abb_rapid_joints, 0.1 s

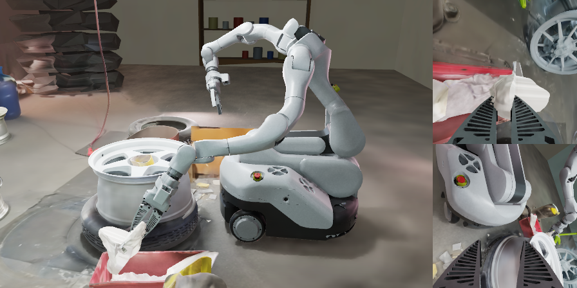R joints 63 -48 -153 -62 -71 79 -63, 402 -252 534, -21 71 -68, 24 71 66, 84. L joints 43 44 3 -71 -117 -6 48, 562 653 302, 48 39 -79, 84 5 54, 28. Camera 109 1775 1073, 14 -93 -34, -99 -15 0
T_ROB_R: MoveAbsJ [63.3,-47.9,-152.7,-61.6,-71.0,79.4,-63.4], vmax, fine, tool0;
T_ROB_R: g_MoveTo 83.9;
T_ROB_L: MoveAbsJ [42.9,44.1,2.7,-70.8,-117.3,-5.9,48.3], vmax, fine, tool0;
T_ROB_L: g_MoveTo 28.4;

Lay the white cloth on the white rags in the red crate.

T_ROB_R: g_MoveTo 85.8;
T_ROB_L: MoveAbsJ [41.9,44.0,5.9,-67.1,-118.5,-5.7,46.6], vmax, fine, tool0;
T_ROB_L: g_MoveTo 18.4;
